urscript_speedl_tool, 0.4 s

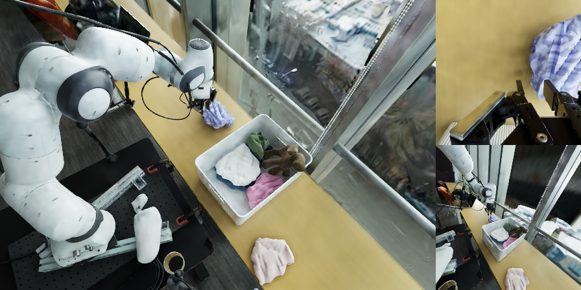R -60 883 701, 0 100 1, 73 -1 69, 33. Camera 1033, 0 86 51, 100 0 0

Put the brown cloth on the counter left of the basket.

speedl(in_tool([-0.207, 0.028, -0.131, -0.01, -0.01, -0.42]), a=5)
rq_move(143)
